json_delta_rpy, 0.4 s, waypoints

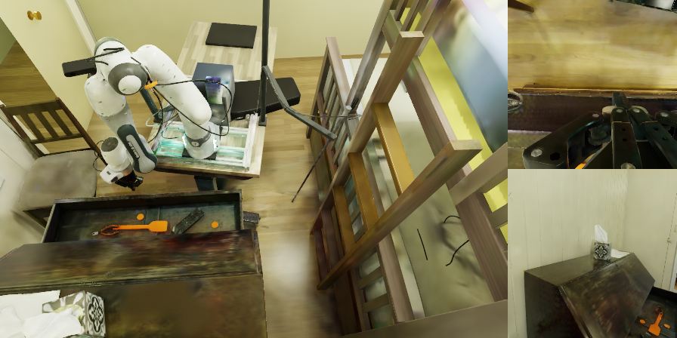R 239 -291 103, 4 -5 -100, -20 98 -6, 0. Camera 860 374 1408, -52 -7 -85, -12 99 0

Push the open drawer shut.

{"arm": {"position": {"x": 1.5, "y": -1.1, "z": -25.0}, "rotation": {"roll": -0.2, "pitch": -0.1, "yaw": -0.1}}}
